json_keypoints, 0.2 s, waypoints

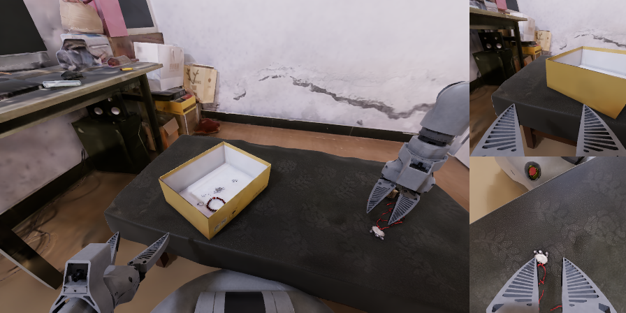R 399 -408 77, -9 11 -99, 70 71 1, 45. L 323 265 74, 91 1 -41, 0 -100 -2, 119. Base. Camera 42 24 538, 81 0 -58, 0 -100 0
{"right": {"points": [409.9, -421.3, 195.4, 376.3, -431.6, 76.1, 421.9, -385.1, 77.1]}, "left": {"points": [213.6, 264.5, 123.0, 323.0, 195.8, 72.7, 323.3, 334.9, 75.7]}, "base": [0.0, 0.0, 0.000]}

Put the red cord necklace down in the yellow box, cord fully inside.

{"right": {"points": [406.8, -429.7, 192.9, 371.8, -441.6, 73.9, 418.2, -392.7, 74.4]}, "left": {"points": [213.5, 264.5, 123.1, 323.0, 195.8, 72.8, 323.3, 334.9, 75.8]}}
